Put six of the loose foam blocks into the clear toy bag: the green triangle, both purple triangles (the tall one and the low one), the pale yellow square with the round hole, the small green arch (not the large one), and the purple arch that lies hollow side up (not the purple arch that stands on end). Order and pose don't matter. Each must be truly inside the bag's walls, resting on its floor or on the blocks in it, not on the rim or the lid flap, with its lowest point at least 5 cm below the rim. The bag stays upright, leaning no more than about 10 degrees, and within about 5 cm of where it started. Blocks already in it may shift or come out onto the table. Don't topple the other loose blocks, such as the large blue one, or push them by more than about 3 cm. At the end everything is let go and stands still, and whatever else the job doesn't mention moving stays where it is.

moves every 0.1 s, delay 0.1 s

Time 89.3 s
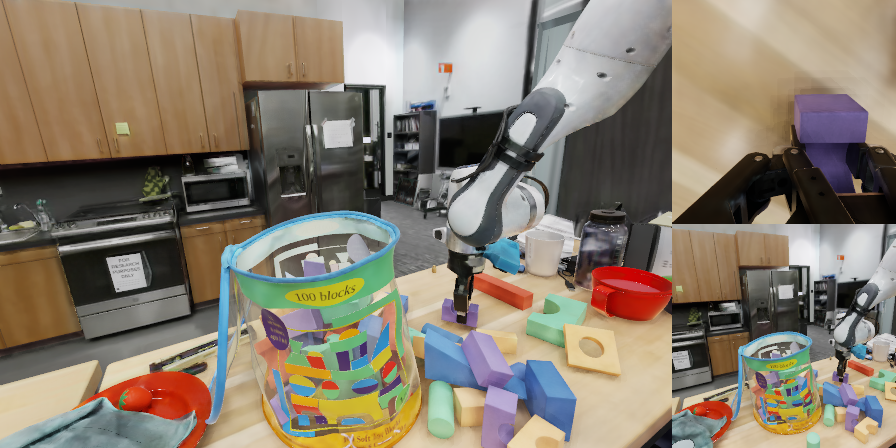C517 R568603407499600500452499413032e612458334

R499457489
R503474489
R504487490500502497490
R505495490500502497490
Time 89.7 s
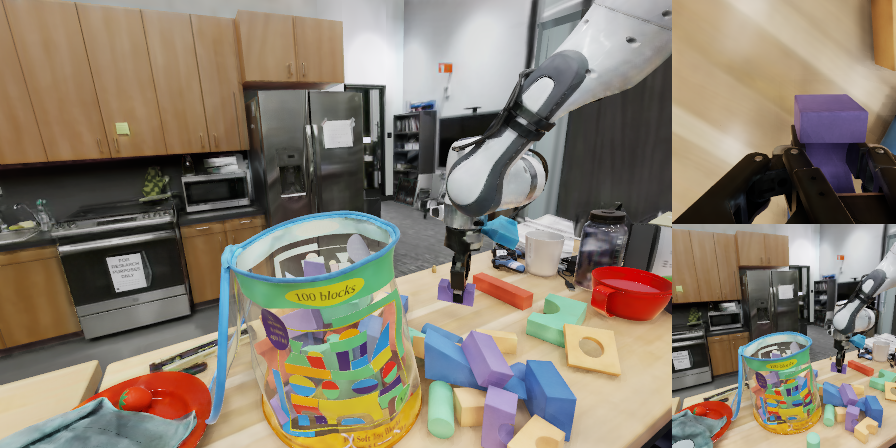C517 R566591407497600500452498412032e616454328

R505497490500502497490
R505497491500502497490
R505496492
R504495495
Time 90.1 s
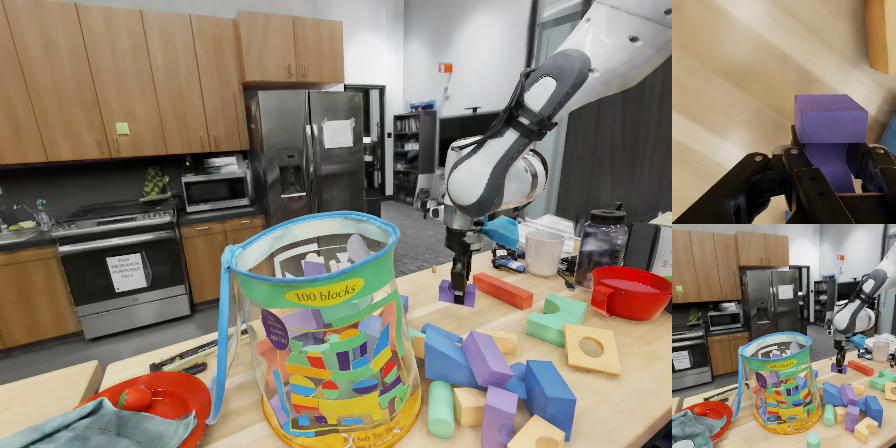C517 R566591405499600499451499413032e617454327

R504495497
R503496499
R502499500
hold
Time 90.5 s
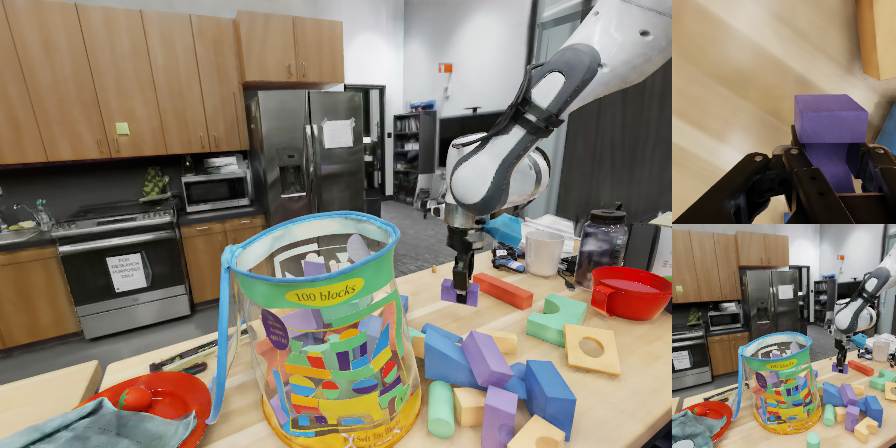C517 R567590404500600500451500413032e618453325

hold
R499502501
R499501502
R499501502
R499501502
R499501502
R499501502
R499501502
R491481498500496499490
R483460494500493498490
R476440490500490497490
